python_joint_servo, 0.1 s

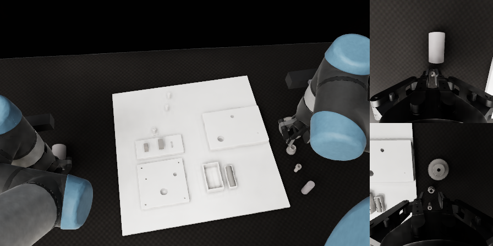R joints -199 -76 119 -133 -90 -27, 507 -277 74, 0 0 -100, 15 -99 0, 33. L joints -192 -79 133 -144 -90 -20, 431 297 27, 0 0 -100, 15 -99 0, 12. Camera 153 -8 760, 50 0 -87, -1 -100 0
right.servo_j([-3.466, -1.330, 2.077, -2.317, -1.567, -0.474])
right.gripper.move(0.033)
left.servo_j([-3.346, -1.380, 2.318, -2.511, -1.571, -0.357])
left.gripper.move(0.012)

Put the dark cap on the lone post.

left.servo_j([-3.347, -1.386, 2.316, -2.506, -1.571, -0.357])
left.gripper.move(0.000)
